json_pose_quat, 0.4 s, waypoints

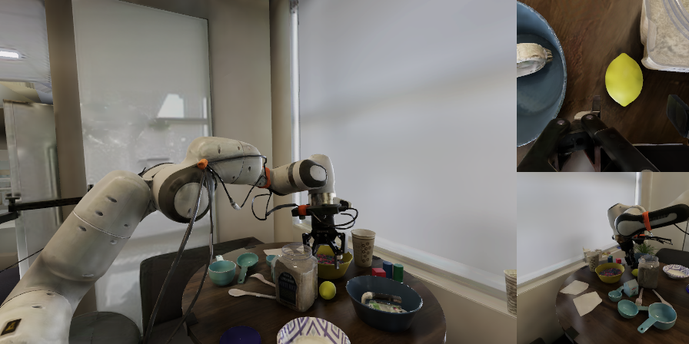R 677 23 85, -17 -29 -94, -47 87 -18, 66. Camera 171 -552 425, 44 89 -7, 90 -44 -2
{"arm": {"position": [0.677, 0.023, 0.085], "rotation": [0.116, 0.229, -0.959, 0.122], "gripper": 0.066}}

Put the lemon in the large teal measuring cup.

{"arm": {"position": [0.668, 0.005, 0.026], "rotation": [0.115, 0.212, -0.964, 0.109], "gripper": 0.065}}
